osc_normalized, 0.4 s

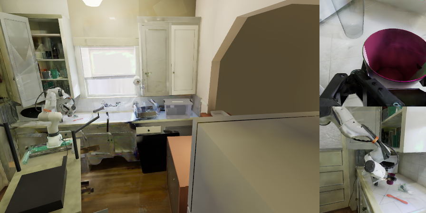R 700 -128 96, 80 28 -52, 32 -95 -2, 72. Camera -2258 -447 1061, 88 -37 -31, -39 -92 0

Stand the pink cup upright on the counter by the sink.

[0.005, -0.012, -0.163, -0.005, 0.003, -0.004, 0.31]
